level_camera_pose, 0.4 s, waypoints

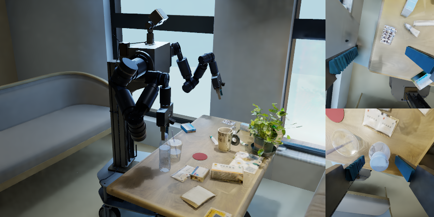R 12 688 1474, 0 100 0, -29 0 -96, 60. L 435 704 2211, 28 96 -8, -29 1 -96, 92. Base. Camera 899, 0 34 94, 100 0 0
R503672619500600500471500404060 L609676803528596492471501404092 B500500500

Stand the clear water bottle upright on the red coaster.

R503672619499600500471500404015
